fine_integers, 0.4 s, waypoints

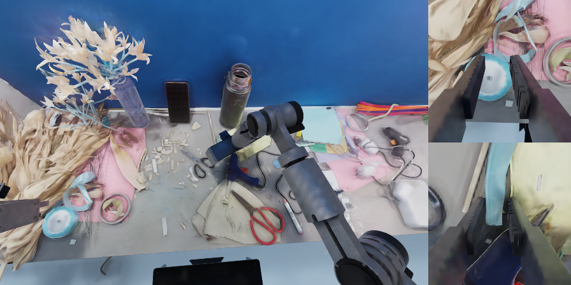R 555 -70 21, 22 7 -97, 46 -89 4, 18. L 391 411 138, 29 1 -96, 2 -100 -1, 21. Camera 306 22 622, 43 -8 -90, -7 -100 6
55491,-6987,2138,-30185,-7383,-3587,1800,39084,41149,13819,-30964,-299,-4558,2081

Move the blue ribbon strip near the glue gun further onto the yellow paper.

55488,-6992,6031,-30161,-7465,-3635,0,39096,41145,13822,-30960,-283,-4560,2001
